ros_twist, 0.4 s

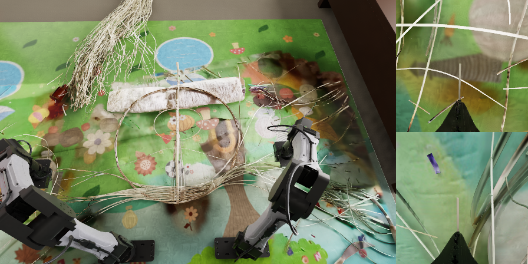R 323 -401 32, -2 1 -100, -100 -6 2, 0. L 255 519 83, -2 19 -98, 100 6 -1, 0. Camera 51 -38 917, 42 -3 -90, -3 -100 1

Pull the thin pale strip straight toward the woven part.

right_twist: {linear: {x: -0.074, y: -0.072, z: -0.005}, angular: {x: 0.01, y: -0.01, z: -0.07}}
right_gripper: {position: 0.000}
left_twist: {linear: {x: -0.070, y: -0.039, z: -0.069}, angular: {x: -0.23, y: 0.02, z: 0.00}}
left_gripper: {position: 0.000}
